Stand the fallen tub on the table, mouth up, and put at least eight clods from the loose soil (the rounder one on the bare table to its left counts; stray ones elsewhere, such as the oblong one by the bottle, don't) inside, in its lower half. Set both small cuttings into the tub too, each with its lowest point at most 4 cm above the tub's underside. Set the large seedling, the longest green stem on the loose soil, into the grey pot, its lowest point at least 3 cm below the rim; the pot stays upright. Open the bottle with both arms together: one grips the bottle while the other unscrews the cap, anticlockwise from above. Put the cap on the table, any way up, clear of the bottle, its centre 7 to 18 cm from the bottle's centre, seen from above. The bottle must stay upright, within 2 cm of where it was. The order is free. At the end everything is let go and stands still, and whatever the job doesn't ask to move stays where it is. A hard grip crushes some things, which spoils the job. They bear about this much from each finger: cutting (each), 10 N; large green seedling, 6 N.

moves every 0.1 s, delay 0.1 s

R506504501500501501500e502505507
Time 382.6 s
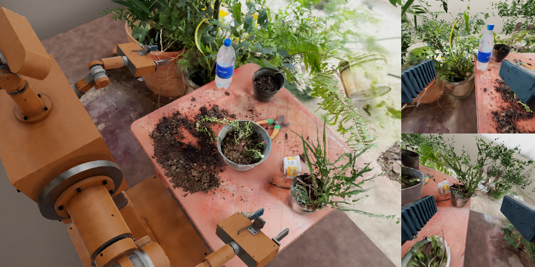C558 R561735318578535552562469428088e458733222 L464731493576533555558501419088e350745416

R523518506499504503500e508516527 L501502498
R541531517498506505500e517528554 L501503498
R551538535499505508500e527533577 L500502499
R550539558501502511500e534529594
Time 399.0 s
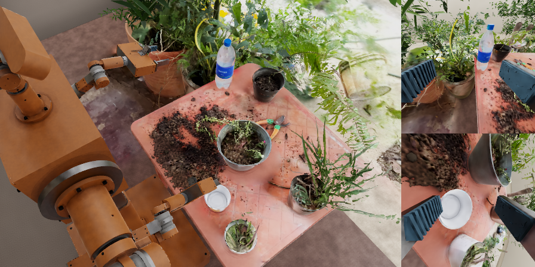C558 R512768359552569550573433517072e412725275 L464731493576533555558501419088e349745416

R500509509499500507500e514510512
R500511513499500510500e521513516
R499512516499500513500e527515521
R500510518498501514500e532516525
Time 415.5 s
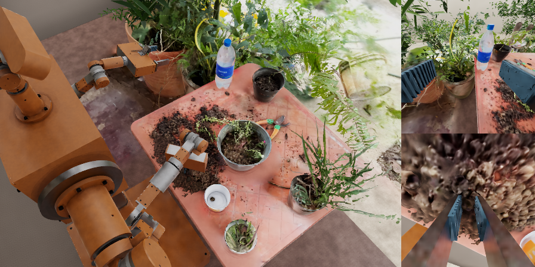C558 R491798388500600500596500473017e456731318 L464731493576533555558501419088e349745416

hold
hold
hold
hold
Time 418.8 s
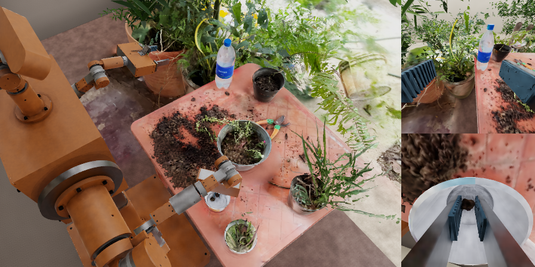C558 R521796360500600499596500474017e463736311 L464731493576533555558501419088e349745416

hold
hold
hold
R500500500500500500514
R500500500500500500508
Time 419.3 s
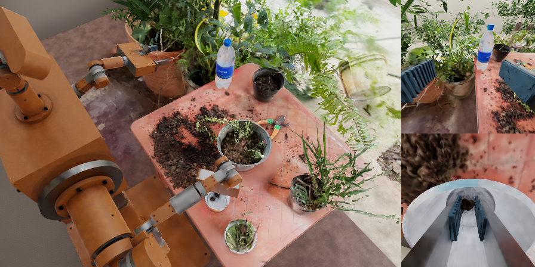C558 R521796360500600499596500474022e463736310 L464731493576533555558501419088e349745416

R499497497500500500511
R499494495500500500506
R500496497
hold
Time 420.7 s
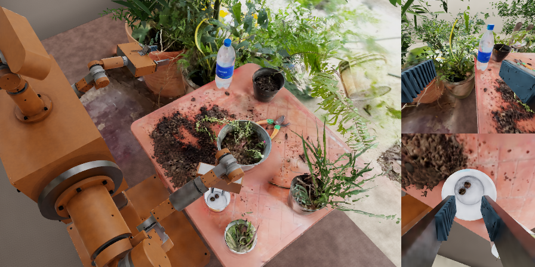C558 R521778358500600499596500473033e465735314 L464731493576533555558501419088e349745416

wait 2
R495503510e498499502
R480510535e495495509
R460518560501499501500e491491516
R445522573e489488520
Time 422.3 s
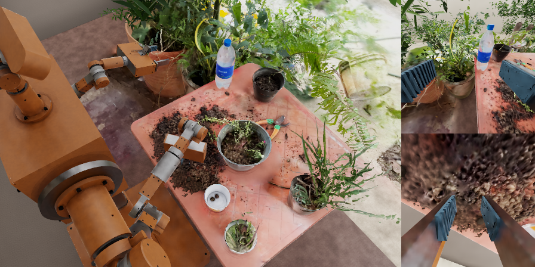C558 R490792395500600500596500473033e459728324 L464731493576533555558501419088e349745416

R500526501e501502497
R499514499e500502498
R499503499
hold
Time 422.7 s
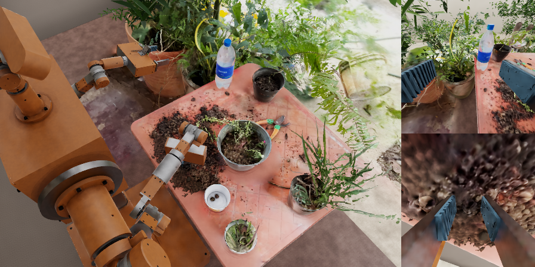C558 R490798395500600500596500473033e460728323 L464731493576533555558501419088e349745416

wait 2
R500500500500500499494
R500500500500500499494
R500500500500500500487
R500500500500500500487
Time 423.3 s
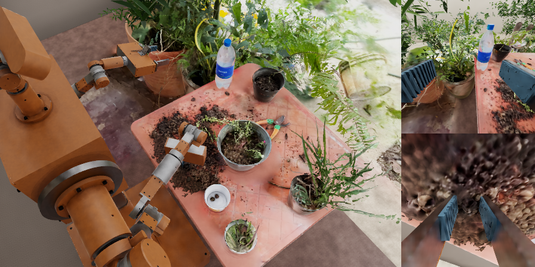C558 R490798395500600500596500473026e459729323 L464731493576533555558501419088e349745416

R500500500500500500487
R500500500500500500489
R501500500500500500490
R500500500500500500494
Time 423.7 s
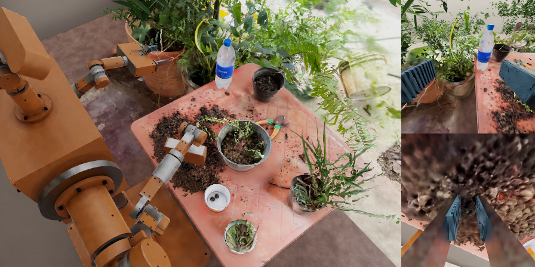C558 R490798395500600500596500473019e459729323 L464731493576533555558501419088e349745416

R500500500500500500494
R500500500500500500494
R500501500500500500504
hold
Re509504496
Re509504496
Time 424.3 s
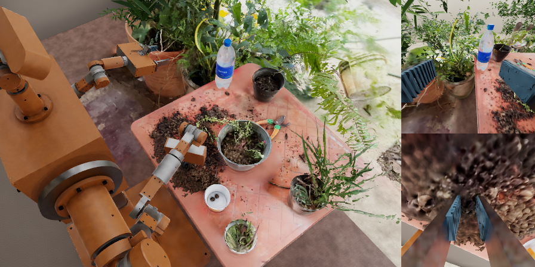C558 R490798395500600500596500473019e460729323 L464731493576533555558501419088e349745416

R502501499
hold
hold
hold
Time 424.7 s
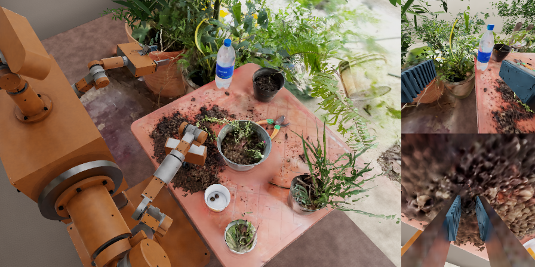C558 R490798395500600500596500473019e461729323 L464731493576533555558501419088e349745416

hold
hold
hold
R500488501e499499502
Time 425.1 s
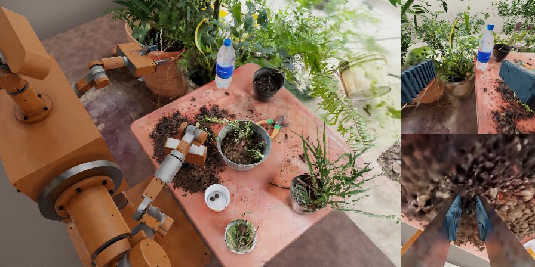C558 R490798395500600500596500473019e461729323 L464731493576533555558501419088e349745416

R501466501e498496505
R501461501e498496506
R500480502e498498503
R500496501
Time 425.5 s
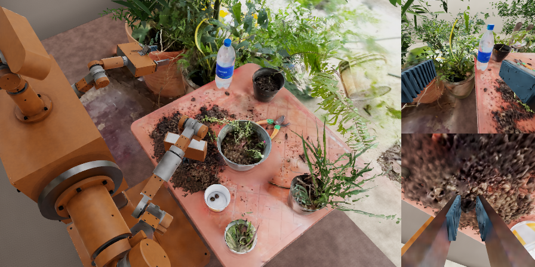C558 R490787395500600500596500472019e461728324 L464731493576533555558501419088e349745416

hold
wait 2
R505498496e500501498
R517495486501499500500e501504494
R532491472e503508489
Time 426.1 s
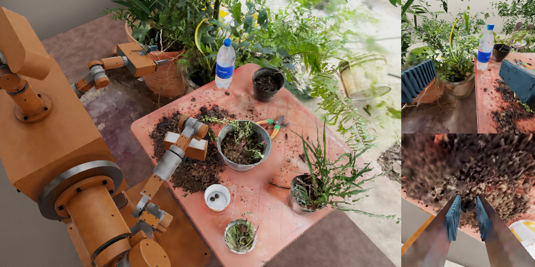C558 R493786393500600501597500474019e461729323 L464731493576533555558501419088e349745416

R543489456500500501500e504510485
R548488445e505511483
R546489438e504511481
R540490438e503510481
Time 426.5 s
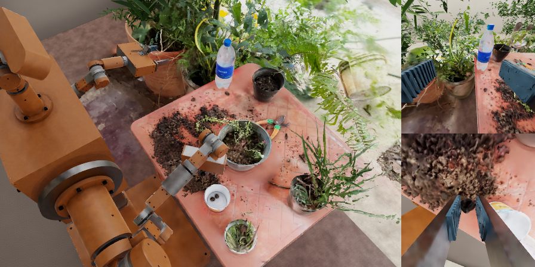C558 R512781371499600501597501475019e463733317 L464731493576533555558501419088e349745416

R529492447499502499500e502508485
R517495466e501505490
R506498487e501502496
R501499498
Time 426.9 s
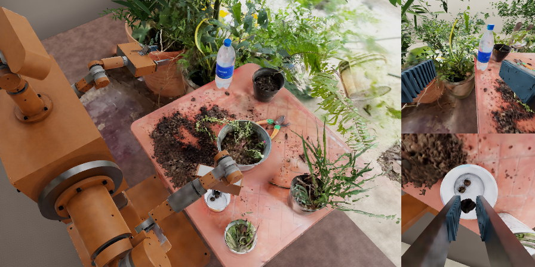C558 R520778356501600499596499473019e464735312 L464731493576533555558501419088e349745416

hold
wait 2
R500511498e496502496
R498535494e488505487
R493552489e482507480
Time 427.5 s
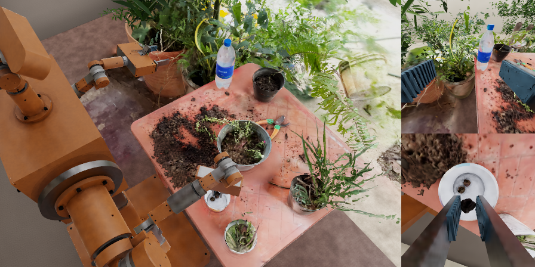C558 R520784355501600500596499474019e462736310 L464731493576533555558501419088e349745416

R492544489e485505483
R495520494e493502492
R498504498
hold
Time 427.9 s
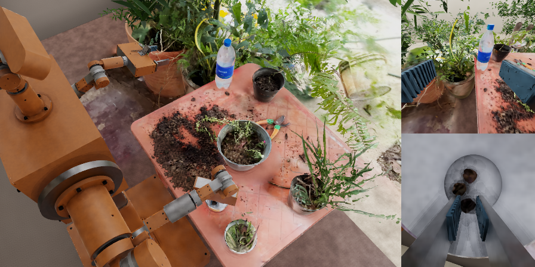C558 R518796353500600499596500474019e458737306 L464731493576533555558501419088e349745416

hold
hold
R500500500500500500514
R500499500500500500508
R501497501500500500508
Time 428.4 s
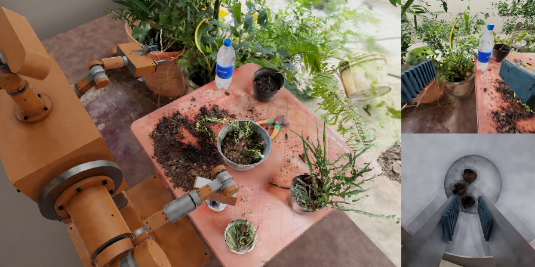C558 R518796353500600499596500474030e458737306 L464731493576533555558501419088e349745416

R502494503
R501496502
hold
hold
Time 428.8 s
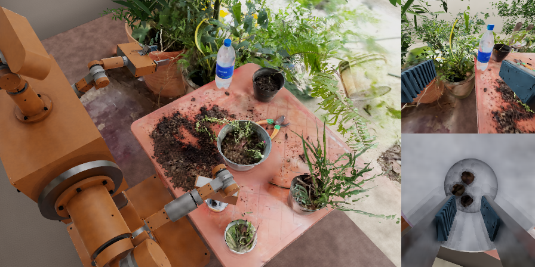C558 R519794353500600499596500473033e459737307 L464731493576533555558501419088e349745416

hold
R501489501e502499503
R502467502e507497509
R503451503e511495513
R502459504e510496511
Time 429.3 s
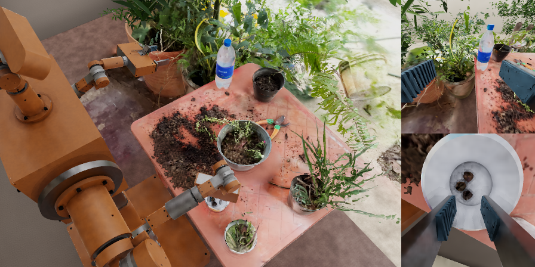C558 R519783353500600499596500473033e461737309 L464731493576533555558501419088e349745416

R501482503e504498505
R501497501
hold
hold
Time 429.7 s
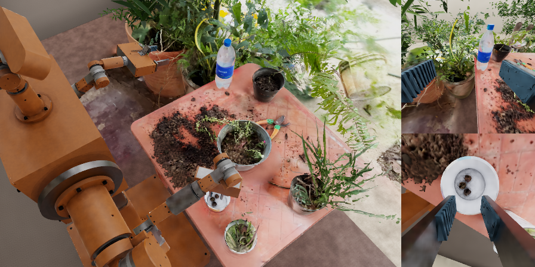C558 R519778354500600499596500473033e462736312 L464731493576533555558501419088e349745416

hold
R497502507e498500501
R486507526502500499500e493498503
R470513548504499499500e486496505
R454518563505498499500e482494508
R441520570505499499500e480492509
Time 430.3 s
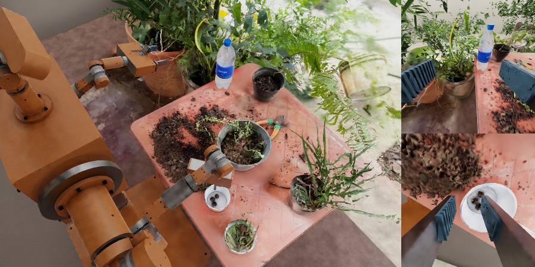C558 R509783372503600505596499473033e458734313 L464731493576533555558501419088e349745416

R432519567506499501500e481492509
R433516558506499501500e483492508
R443512543504500501500e486493506
R463507524502500501500e491495504
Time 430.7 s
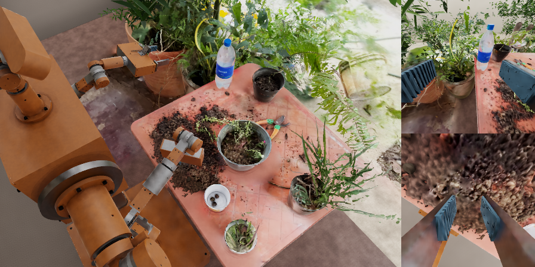C558 R482790397502599513596502473033e451731316 L464731493576533555558501419088e349745416

R485503509e497498501
R497501501
hold
hold
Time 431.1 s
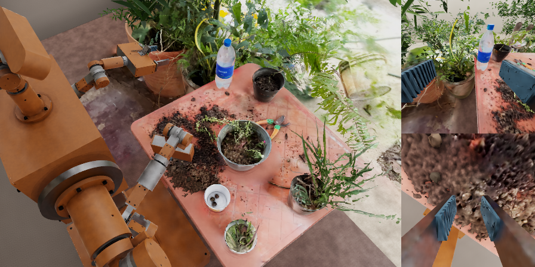C558 R478790399501599513596503474033e450731317 L464731493576533555558501419088e349745416

hold
R500508501e501501499
R499522502e501502497
R498525501e501502497
R498514499e500501498
R499503499
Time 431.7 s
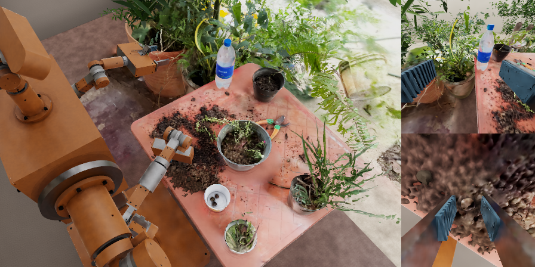C558 R478797400501599514596502474033e450731316 L464731493576533555558501419088e349745416

hold
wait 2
R500500500500500500494
R500500500500500500494
R500500500500500500487
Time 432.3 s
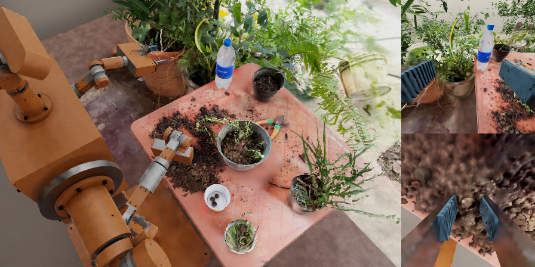C558 R477798400501599513596503474029e450731316 L464731493576533555558501419088e349745416

R500500500500500500487
R501500500500500500487
R500500500500500500490
R500500500500500500492
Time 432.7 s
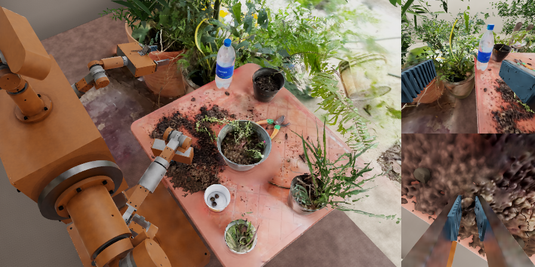C558 R477798400501599513596503474017e450731316 L464731493576533555558501419088e349745416

R500500500500500500494
R500500500500500500494
R500500500500500500504
hold
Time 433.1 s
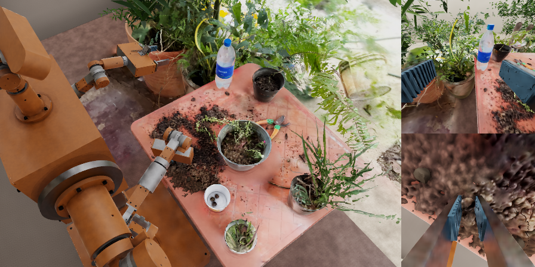C558 R477798400501599513596503474017e451731316 L464731493576533555558501419088e349745416

R500501500
Re511505496
Re511505496
R503501500
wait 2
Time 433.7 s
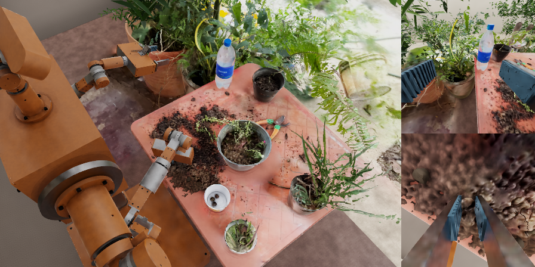C558 R478798400501599513596502473017e452732316 L464731493576533555558501419088e349745416

hold
hold
hold
hold
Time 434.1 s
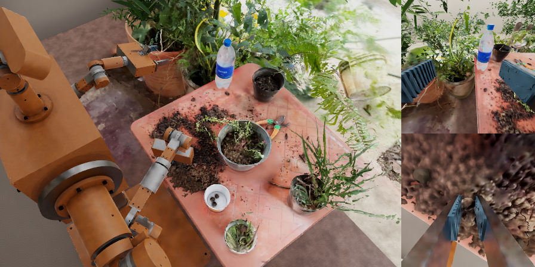C558 R478798400501599514596503473017e453732316 L464731493576533555558501419088e349745416

hold
R500488500e499499501
R500467500e497497505
R501463500e497496506
R500480502e498498503
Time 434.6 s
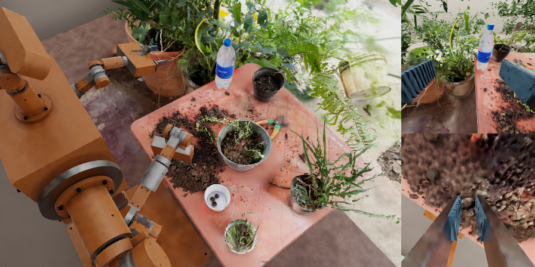C558 R477791399501599513596503473017e452732316 L464731493576533555558501419088e349745416

R500496501
hold
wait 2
R507498496e501501499
R526495483498500500500e505503497
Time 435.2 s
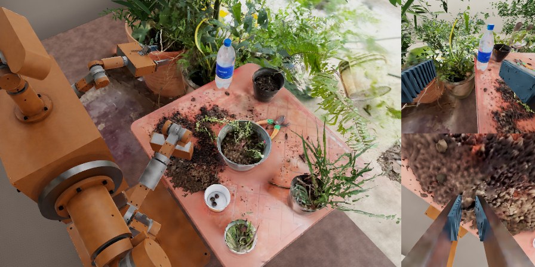C558 R478787399501599514596503473017e452731317 L464731493576533555558501419088e349745416

R549492466496499499500e511505495
R564490451495500499500e515506493
R569488438494501499500e516507492
R565487431494501500500e517507491
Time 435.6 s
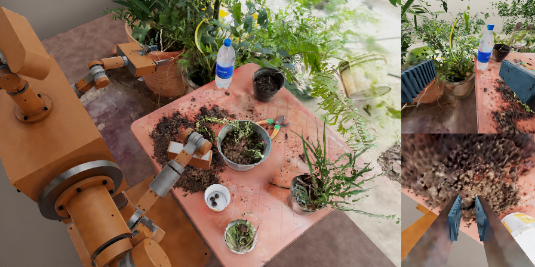C558 R502783379502600506597500475017e458733315 L464731493576533555558501419088e349745416

R554487433495502501500e517506491
R539489444497502501500e514505493
R522493465498501501500e508503496
R509498487e504501499
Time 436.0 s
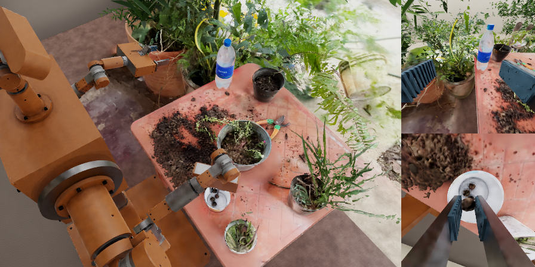C558 R519779357501600500596499473017e463735312 L464731493576533555558501419088e349745416

R502500498
hold
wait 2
R503510501e499501498
R509534502e500503494
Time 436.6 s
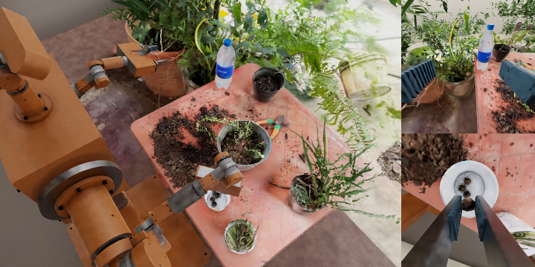C558 R521780356501600500596499473017e464736311 L464731493576533555558501419088e349745416

R510551501e500505490
R505544499e500504491
R501520498e500502496
R500504499
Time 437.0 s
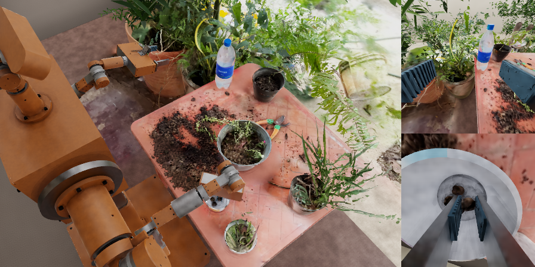C558 R524796356500600500596499474017e464737309 L464731493576533555558501419088e349745416

hold
hold
hold
R500500500500501500514
R500499500500500500508
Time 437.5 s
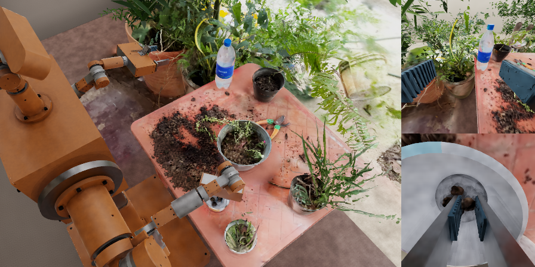C558 R524796356500600500596500473020e464737309 L464731493576533555558501419088e349745416

R498497500500500500511
R497495499500500500506
R498496500
hold
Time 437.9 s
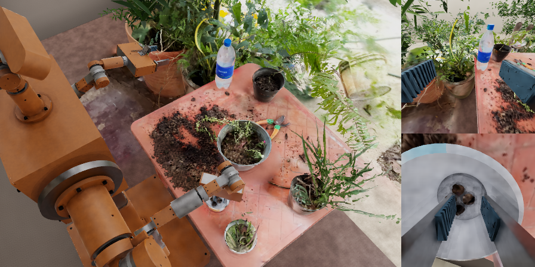C558 R523794356500600500596500473033e463737309 L464731493576533555558501419088e349745416

hold
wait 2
R500490500e501499502
R500467500e504497507
R499451500e507495511
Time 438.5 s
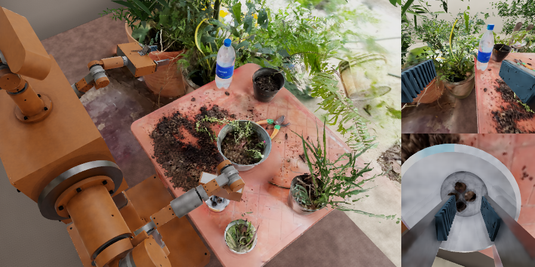C558 R522788355499600499596500473033e464736310 L464731493576533555558501419088e349745416

R499459501e506496509
R500482502e502498504
R500496501
hold
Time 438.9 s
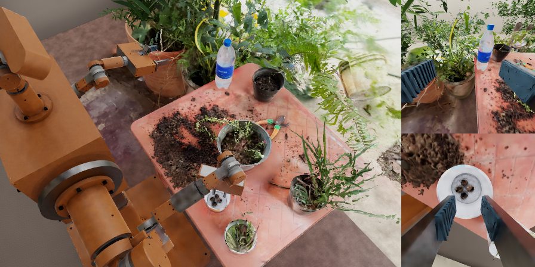C558 R522778356500600500596500473033e466735313 L464731493576533555558501419088e349745416

hold
hold
R500494500500500500520
R500488500500500500520
R501492501500500500511
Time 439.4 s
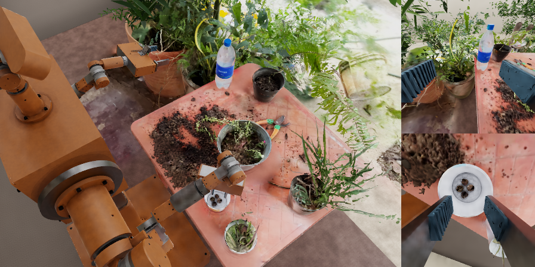C558 R522776356500600499596500473047e466735313 L464731493576533555558501419088e349745416

R501492501500500500536
R500488500500500500535
R500486500501500499526
R500486500500500499513e509501500
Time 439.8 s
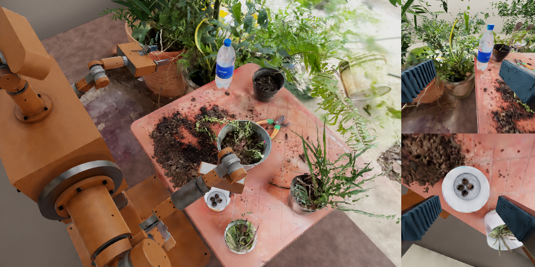C558 R522771356500600500596500473087e468734315 L464731493576533555558501419088e349745416

R501485501e512500501
R502488500
R501494500
hold
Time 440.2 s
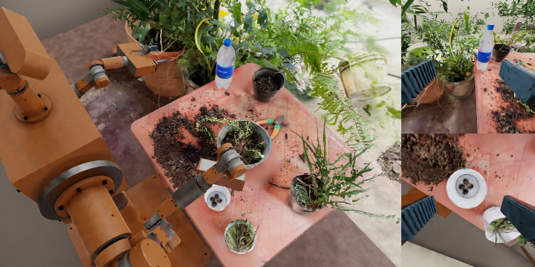C558 R522767356500600499596499473088e470734315 L464731493576533555558501419088e349745416

hold
hold
R503499506501498499500e502499501
R512495522502489493500e507498504
R523489544503478486500e513496507
